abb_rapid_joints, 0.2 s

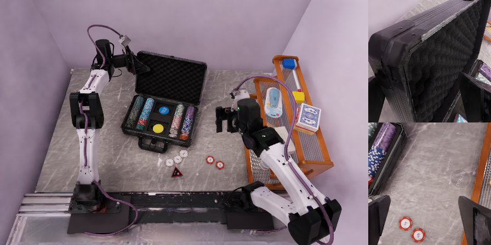R joints 22 55 50 -31 8 6, 279 -216 212, 80 17 -57, 20 -98 0, 86. L joints -1 147 129 2 68 -8, 610 144 179, 36 -93 -10, -85 -37 39, 86. Camera -187 -1 951, 52 -4 -85, -1 -100 4
T_ROB_R: MoveAbsJ [21.7,54.8,49.8,-30.7,8.2,5.8], vmax, fine, tool0;
T_ROB_R: g_MoveTo 85.9;
T_ROB_L: MoveAbsJ [-1.4,147.3,128.6,2.1,67.8,-7.7], vmax, fine, tool0;
T_ROB_L: g_MoveTo 86.0;

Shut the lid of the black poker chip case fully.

T_ROB_R: g_MoveTo 86.0;
T_ROB_L: MoveAbsJ [-1.4,145.8,126.7,-0.2,68.2,-4.0], vmax, fine, tool0;
